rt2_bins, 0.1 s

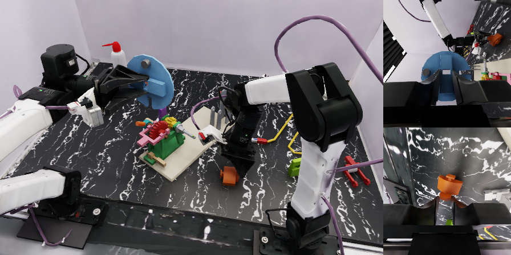R 193 -139 43, -34 24 -91, 93 22 -29, 32. L 187 120 312, 3 -100 -2, -14 1 -99, 32. Camera -351 -97 716, 71 13 -69, 18 -98 0

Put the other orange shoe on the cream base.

0 128 128 128 128 128 128 255 128 128 128 128 128 128 255
